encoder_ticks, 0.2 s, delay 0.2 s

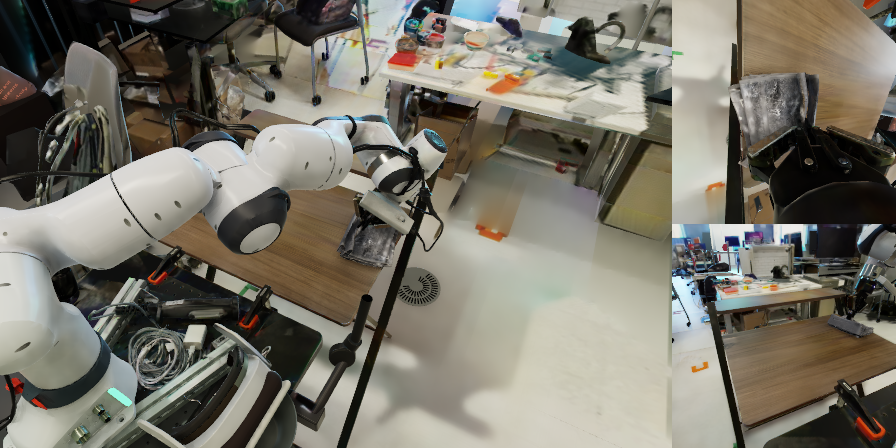R joints -29 76 14 -48 8 107 -37, 690 -189 66, -9 43 -90, -15 89 44, 9. Camera -90 -563 946, 60 35 -71, 50 -87 -1
1716,2910,2203,1507,2142,3269,1622,9

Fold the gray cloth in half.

1710,2902,2207,1496,2148,3276,1614,0
